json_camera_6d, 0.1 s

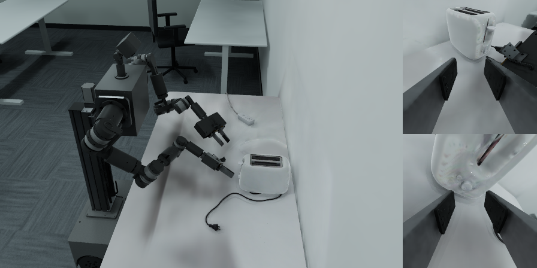R 148 202 1834, 82 56 -9, -10 0 -99, 41. L 120 40 1920, 62 75 -25, -71 40 -58, 38. Camera 1262, 0 -83 -56
{"right": {"position": [0.148, 0.202, 1.834], "rotation": [0.557, -0.829, -0.056, -0.103, -0.002, -0.995], "gripper": 0.041}, "left": {"position": [0.120, 0.040, 1.920], "rotation": [0.335, -0.535, -0.776, -0.712, 0.395, -0.580], "gripper": 0.038}}

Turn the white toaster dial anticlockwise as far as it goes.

{"right": {"position": [0.143, 0.193, 1.828], "rotation": [0.560, -0.827, -0.056, -0.104, -0.003, -0.995], "gripper": 0.040}, "left": {"position": [0.120, 0.040, 1.920], "rotation": [0.335, -0.535, -0.775, -0.712, 0.395, -0.580], "gripper": 0.036}}
